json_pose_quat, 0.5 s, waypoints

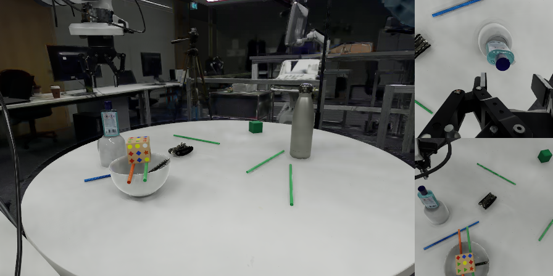R 498 216 264, 0 2 -100, -76 65 1, 60. Camera 54 -564 326, 74 61 -28, 63 -78 -2
{"arm": {"position": [0.498, 0.216, 0.264], "rotation": [0.005, -0.419, 0.908, 0.010], "gripper": 0.060}}

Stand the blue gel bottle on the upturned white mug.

{"arm": {"position": [0.492, 0.211, 0.274], "rotation": [0.003, -0.412, 0.911, 0.004]}}
